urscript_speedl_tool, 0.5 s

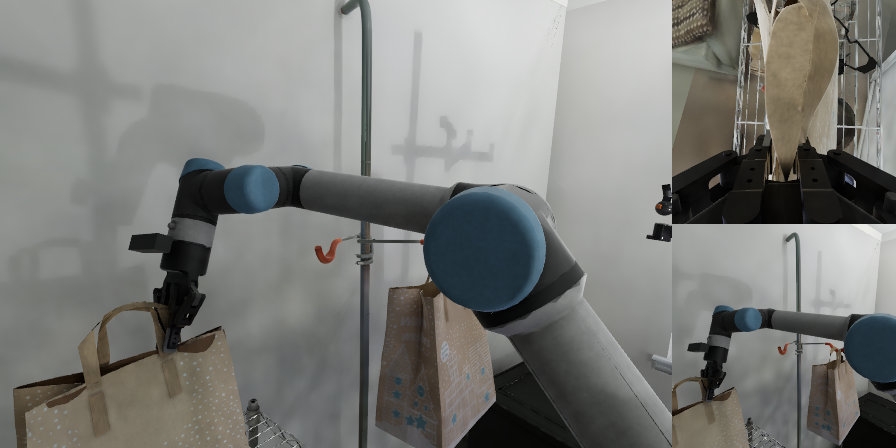R -267 298 597, -12 91 -40, -76 18 63, 14. Camera 596, 0 17 98, 100 -1 0

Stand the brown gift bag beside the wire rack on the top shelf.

speedl(in_tool([0.004, -0.001, -0.005, -0.01, 0.01, -0.01]), a=5)
rq_move(95)
